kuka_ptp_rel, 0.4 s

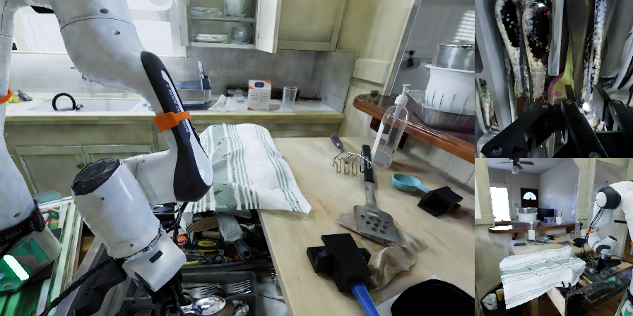R joints 14 21 -44 -150 99 165 -102, 310 -279 -136, 25 -10 -96, 37 93 0, 27. Camera 271 -583 370, 41 79 -45, 89 -44 4

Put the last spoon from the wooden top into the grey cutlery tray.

PTP_REL {A1 0.08, A2 -0.55, A3 -0.09, A4 -0.24, A5 -0.75, A6 0.34, A7 0.64}
GRIP(25.9)
